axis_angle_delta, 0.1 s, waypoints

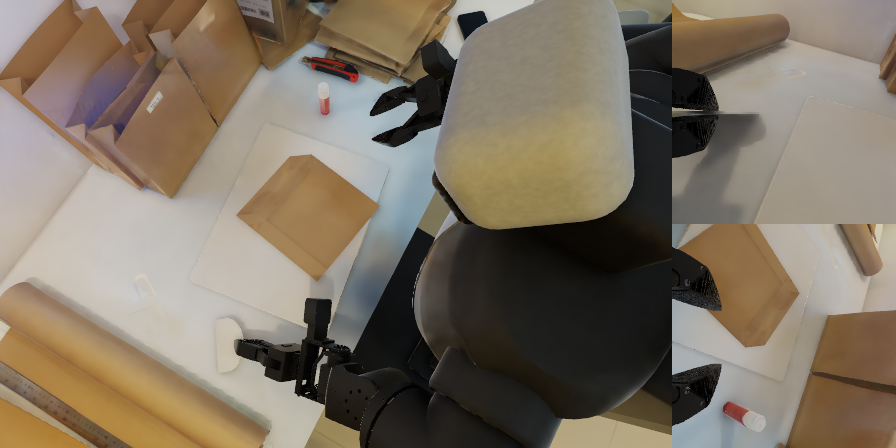R 307 -218 167, 63 45 -64, 58 -82 0, 55. L 310 299 42, 81 23 -55, -45 -37 -81, 2. Camera 137 197 949, 15 -24 -96, -84 -54 0

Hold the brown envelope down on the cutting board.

right position: 0.1 -0.1 0.1; rotation: -0.34 -0.41 -0.84 0.1; gripper: 5.5
left position: 0.1 0.1 0.0; rotation: -0.45 0.87 -0.21 0.4; gripper: 0.0
